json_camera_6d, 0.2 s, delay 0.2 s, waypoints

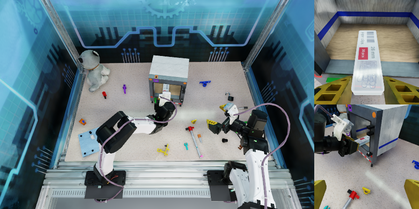R 271 47 852, -66 -43 62, 71 -61 34, 93. L 44 -28 1040, 10 -62 78, 99 8 -7, 35. Camera 984, -1 -51 -86
{"right": {"position": [0.271, 0.047, 0.852], "rotation": [-0.235, -0.666, -0.707, 0.715, -0.612, 0.338], "gripper": 0.093}, "left": {"position": [0.044, -0.028, 1.040], "rotation": [0.023, -0.782, -0.622, 0.994, 0.082, -0.067], "gripper": 0.035}}

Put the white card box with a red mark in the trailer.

{"right": {"position": [0.271, 0.048, 0.853], "rotation": [-0.236, -0.659, -0.714, 0.711, -0.617, 0.336], "gripper": 0.093}, "left": {"position": [0.051, -0.027, 1.040], "rotation": [0.041, -0.790, -0.612, 0.989, 0.119, -0.086], "gripper": 0.030}}
